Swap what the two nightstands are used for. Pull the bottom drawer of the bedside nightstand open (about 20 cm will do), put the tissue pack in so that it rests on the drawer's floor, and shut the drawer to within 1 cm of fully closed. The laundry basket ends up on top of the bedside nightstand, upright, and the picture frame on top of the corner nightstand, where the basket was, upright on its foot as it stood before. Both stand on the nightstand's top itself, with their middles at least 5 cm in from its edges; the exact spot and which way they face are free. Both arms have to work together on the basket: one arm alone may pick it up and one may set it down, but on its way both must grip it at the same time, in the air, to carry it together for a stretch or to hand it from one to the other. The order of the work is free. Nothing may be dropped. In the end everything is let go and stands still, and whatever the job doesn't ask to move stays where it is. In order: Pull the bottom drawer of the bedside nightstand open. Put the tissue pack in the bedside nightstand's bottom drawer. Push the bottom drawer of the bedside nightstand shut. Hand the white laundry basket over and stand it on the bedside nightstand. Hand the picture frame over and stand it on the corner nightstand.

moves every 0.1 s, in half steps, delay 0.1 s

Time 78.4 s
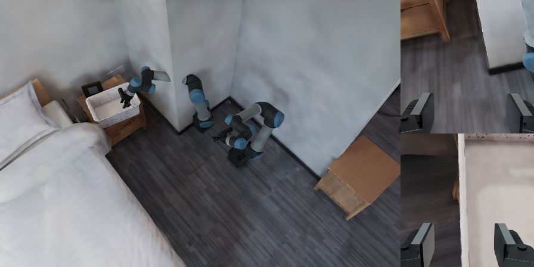C560 R343999637451586489457487590043 L525999567446563556581520556049

R504496496
R502496496
hold
hold
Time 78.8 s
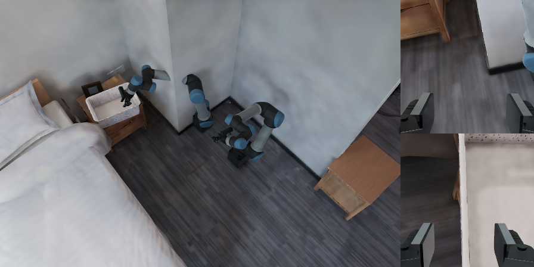C560 R344999637451586488457487590043 L525999567446563556581520556049

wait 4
R492502504498500500500
R469510512492498502500
R437524527486496501500
R402536545478494503500
R376546568472494505500
R359548593465492510500
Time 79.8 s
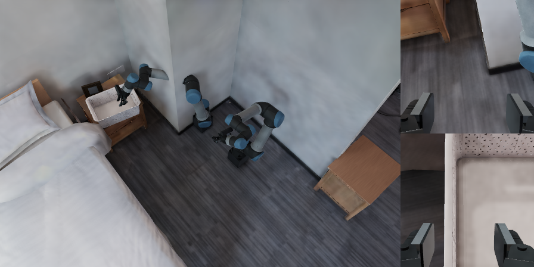C560 R332999642450584479455496589043 L525999567446563556581520556049

R354550621463492514500
R354550645463490520500
R365548667465490522500
R385544682467490526500
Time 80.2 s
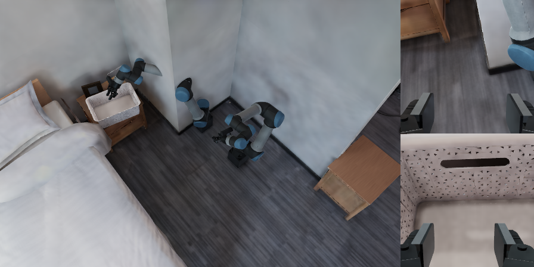C560 R307999664443571458450511586043 L525999567446563556581520556049

R408538692469492528500
R432530691472494531500
R453526680478494529500
R472524657483496525500
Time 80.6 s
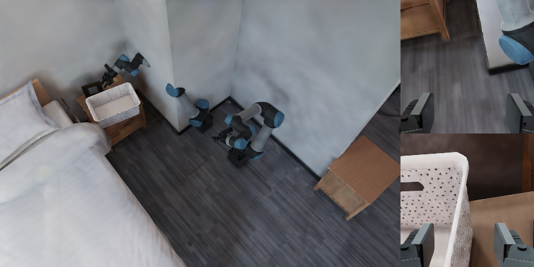C560 R291999697435550443443516580043 L525999567446563556581520556049

R486520621487496519500
R494514578491498514500
R496512536496500506500
R497508512
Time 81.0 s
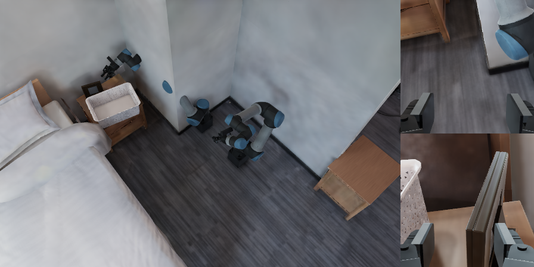C560 R288999717431537438439515578043 L525999567446563556581520556049

R498508506
R498508504
R498508504
R498506504
R500506504
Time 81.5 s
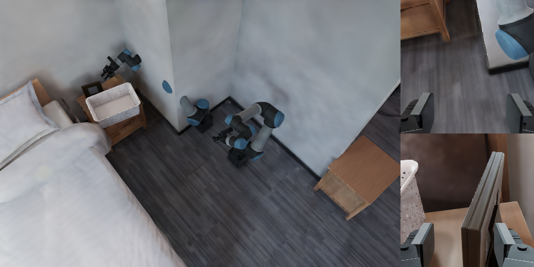C560 R288999717430537439439515578043 L525999567446563556581520556049

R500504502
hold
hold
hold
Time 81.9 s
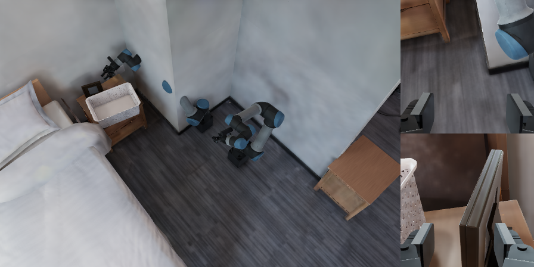C560 R288999718430537439440516578043 L525999567446563556581520556049

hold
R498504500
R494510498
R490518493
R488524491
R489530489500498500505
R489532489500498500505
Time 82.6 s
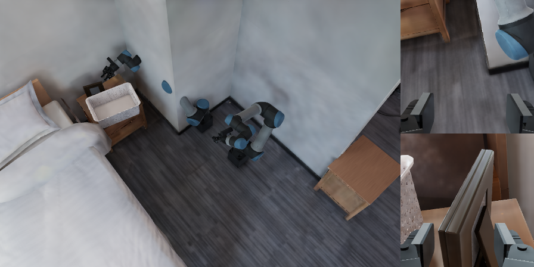C560 R287999717430537439439515578043 L525999567446563556581520556049

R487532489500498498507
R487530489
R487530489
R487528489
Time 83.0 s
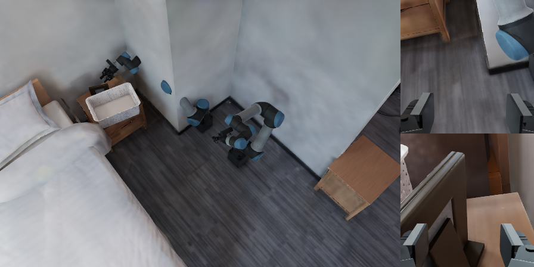C560 R284999716431537438439516578050 L525999567446563556581520556049

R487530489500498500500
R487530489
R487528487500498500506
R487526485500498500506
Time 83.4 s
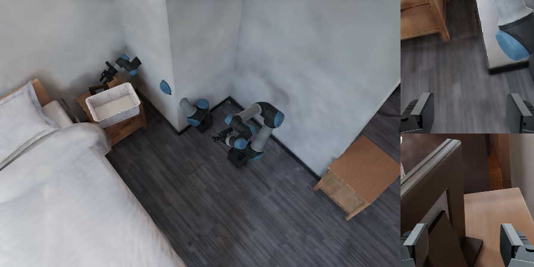C560 R282999714431537437438516577051 L525999567446563556581520556049

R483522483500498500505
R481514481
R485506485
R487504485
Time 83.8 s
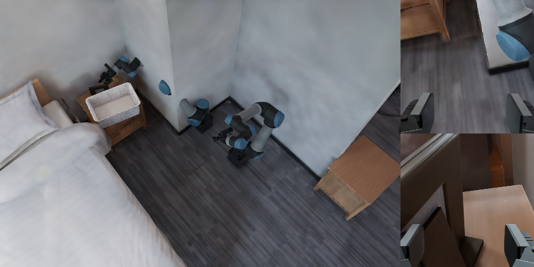C560 R279999712432537437438516576056 L525999567446563556581520556049

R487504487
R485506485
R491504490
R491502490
